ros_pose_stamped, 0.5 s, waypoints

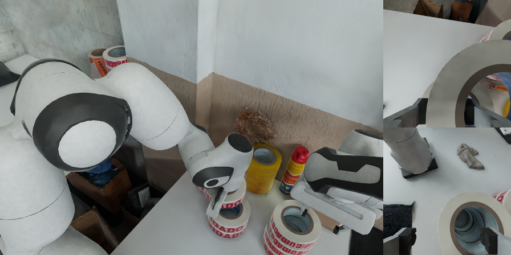R 306 -266 219, -27 10 -96, 37 93 0, 77. L 355 24 146, 3 12 -99, 98 -19 1, 36. Camera -126 -6 873, 73 19 -66, 26 -97 0
right_pose: {position: {x: 0.3058, y: -0.2655, z: 0.2191}, orientation: {x: -0.187, y: -0.971, z: -0.026, w: 0.144}}
right_gripper: {position: 0.0767}
left_pose: {position: {x: 0.3549, y: 0.0240, z: 0.1455}, orientation: {x: -0.769, y: -0.637, z: -0.052, w: 0.037}}
left_gripper: {position: 0.0364}

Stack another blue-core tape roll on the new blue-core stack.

right_pose: {position: {x: 0.3050, y: -0.2664, z: 0.2196}, orientation: {x: -0.185, y: -0.972, z: -0.027, w: 0.146}}
right_gripper: {position: 0.0780}
left_pose: {position: {x: 0.3136, y: -0.0132, z: 0.1246}, orientation: {x: -0.735, y: -0.675, z: -0.051, w: 0.048}}
left_gripper: {position: 0.0000}
